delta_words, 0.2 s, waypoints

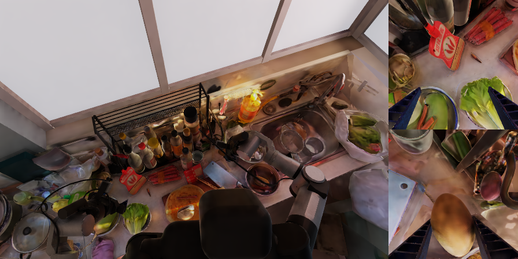R 156 1121 443, -33 91 25, 24 -18 95, 58. L -372 1000 177, 17 84 52, 94 2 -35, 103. Camera 1202, -1 89 46, 100 2 0

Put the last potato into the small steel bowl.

R left 3 up 21 near 13 tipaway 0 close 41
